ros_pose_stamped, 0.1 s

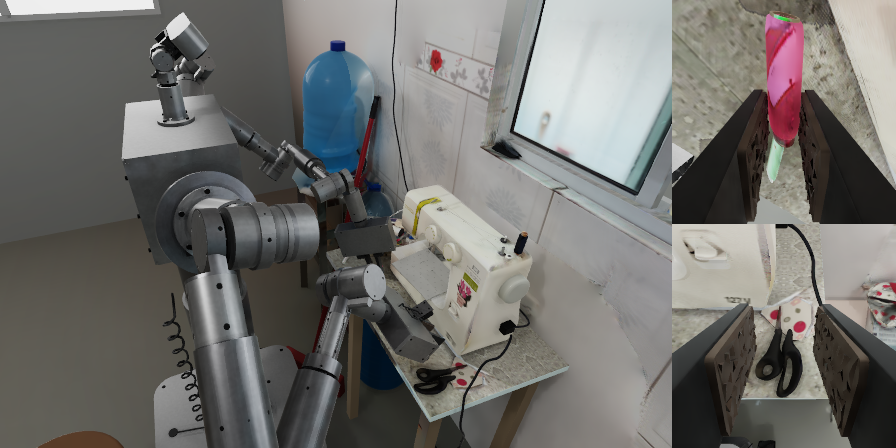R 338 -368 177, 73 0 -68, 0 -100 0, 28. L 391 -39 59, 25 -22 -95, 78 -54 33, 14. Camera -45 -804 821, 31 77 -56, 93 -38 0
right_pose: {position: {x: 0.3379, y: -0.3681, z: 0.1769}, orientation: {x: -0.917, y: -0.001, z: -0.399, w: 0.001}}
right_gripper: {position: 0.0275}
left_pose: {position: {x: 0.3910, y: -0.0385, z: 0.0594}, orientation: {x: 0.876, y: 0.453, z: 0.061, w: 0.154}}
left_gripper: {position: 0.0142}

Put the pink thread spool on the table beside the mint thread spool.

right_pose: {position: {x: 0.3379, y: -0.3680, z: 0.1769}, orientation: {x: -0.917, y: -0.001, z: -0.398, w: 0.001}}
right_gripper: {position: 0.0272}
left_pose: {position: {x: 0.3641, y: -0.1255, z: 0.0512}, orientation: {x: 0.908, y: 0.382, z: 0.061, w: 0.160}}
left_gripper: {position: 0.0110}
